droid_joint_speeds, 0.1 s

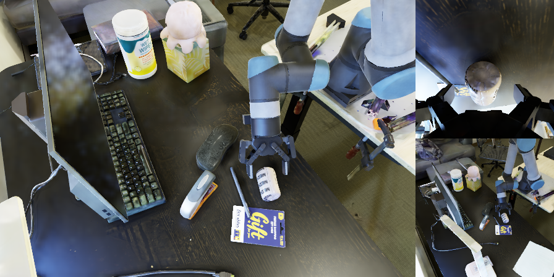R joints -209 -64 149 -173 -45 87, 423 118 43, 32 63 -71, -89 45 1, 85. Camera 737 329 718, -29 -48 -82, -84 54 -2

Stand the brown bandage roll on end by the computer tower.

[0.08, 0.14, -0.03, -0.18, 0.00, 0.11, 0.00]
